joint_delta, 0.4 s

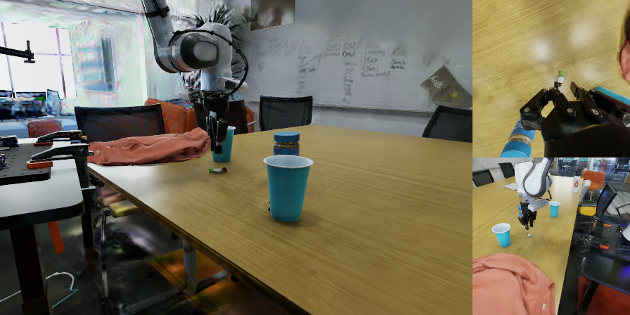R joints 0 42 4 -115 -7 157 19, 577 54 78, -2 0 -100, 18 98 0, 36. Camera 158 -759 267, 50 83 -23, 86 -51 0

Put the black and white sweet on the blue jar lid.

R512578485535493558507499
